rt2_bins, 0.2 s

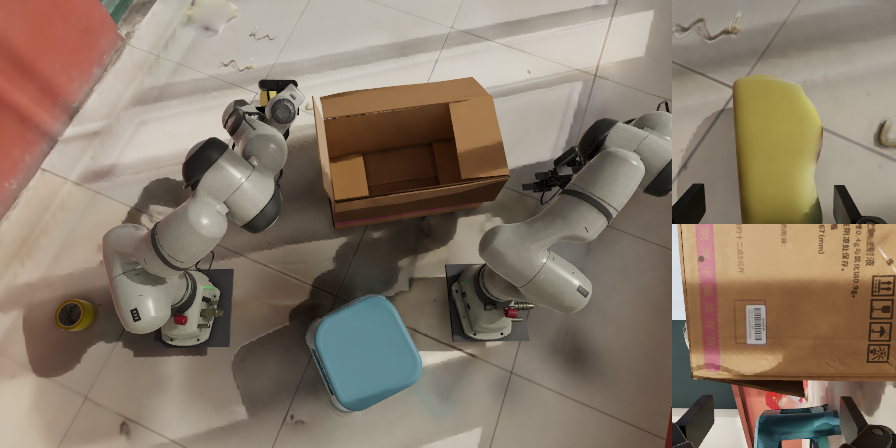R 328 -628 158, -5 100 0, 0 0 -100, 88. L 643 198 110, 55 18 -81, 7 -98 -17, 88. Camera -149 -8 1335, 29 0 -96, -2 -100 -1

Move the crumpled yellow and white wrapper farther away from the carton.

0 128 128 128 128 128 128 0 135 130 117 129 127 129 0
